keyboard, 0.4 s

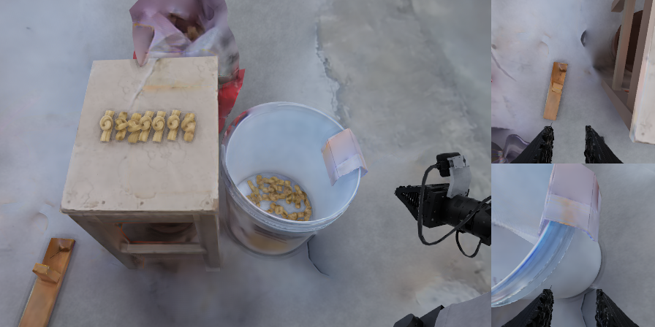R 364 613 273, -43 66 62, 90 34 27, 31. L -366 417 268, -8 97 24, 99 5 9, 24. Camera 553, 6 88 47, 100 -7 0

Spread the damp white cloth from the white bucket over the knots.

R> a4 f27 w10 x1 L> w1
